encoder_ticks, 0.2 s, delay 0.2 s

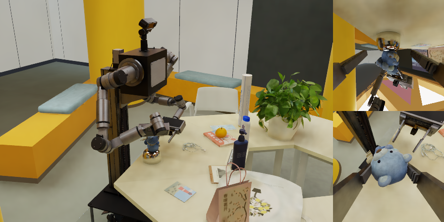R joints 111 -56 -102 -107 91 114 -74, 228 -214 149, -34 62 -71, 88 48 0, 56. L joints -59 -110 126 -115 -33 79 -102, 227 -71 81, -10 -92 -39, 99 -12 1, 92. Torso joints 623. Base. Camera 885 -1638 887, -35 87 -34, 93 37 0
3312,1405,887,828,3080,3340,1205,56,1374,799,3479,741,1675,2951,892,92,623,0,0,2048

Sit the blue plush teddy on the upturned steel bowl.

3312,1405,887,828,3080,3340,1205,92,1374,799,3479,741,1675,2951,892,92,623,0,0,2048
